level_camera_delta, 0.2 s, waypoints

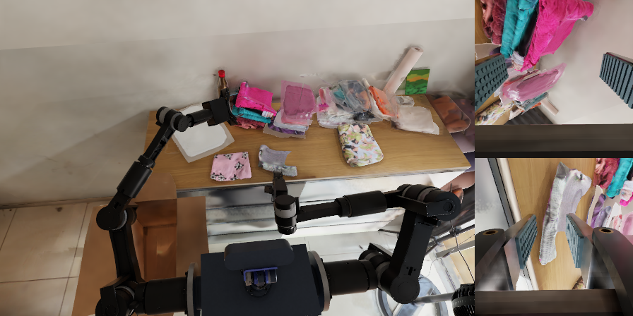R 145 973 518, 3 60 80, 3 -80 60, 31. L -9 824 803, 54 46 70, -24 -71 66, 84. Camera 1345, -2 84 54, 100 2 0

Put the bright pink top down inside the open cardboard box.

R500500500499498500502 L552536520491494481500
